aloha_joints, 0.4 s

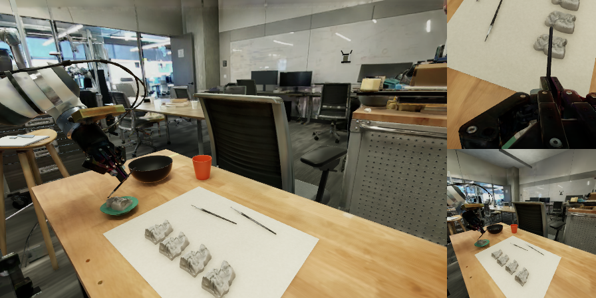R joints 25 13 7 -133 -54 121 -39, 464 118 131, 23 -65 -73, -94 -35 1, 4. Camera 240 -468 387, 70 64 -31, 67 -74 -2
[0.439, 0.234, 0.117, -2.326, -0.935, 2.117, -0.683, 0.04]

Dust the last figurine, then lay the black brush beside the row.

[0.444, 0.257, 0.107, -2.307, -0.948, 2.132, -0.672, 0.00]
